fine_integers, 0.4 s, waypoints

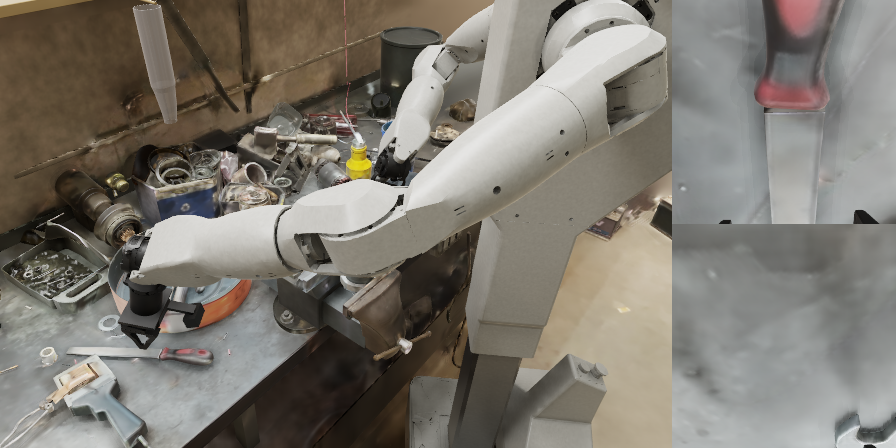R 367 -71 31, 30 12 -95, -36 93 0, 45. L 763 325 59, 21 1 -98, -4 100 0, 40. Camera 322 976 833, 9 -80 -59, -99 -11 0
36686,-7066,3112,-5159,27710,909,4457,76348,32542,5884,-635,29250,37,4001

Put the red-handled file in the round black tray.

38802,-5638,4870,-4638,29392,598,2752,76344,32548,5880,-626,29138,104,3973
